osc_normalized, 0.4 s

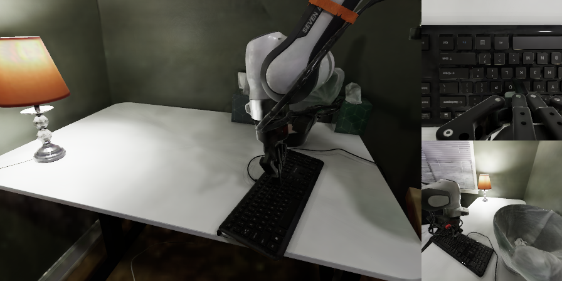R 426 -58 53, -22 4 -97, 8 100 2, 0. Camera 321 500 420, 42 -80 -43, -88 -47 1

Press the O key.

[0.004, 0.002, -0.004, -0.007, 0.003, 0.005, 1.00]
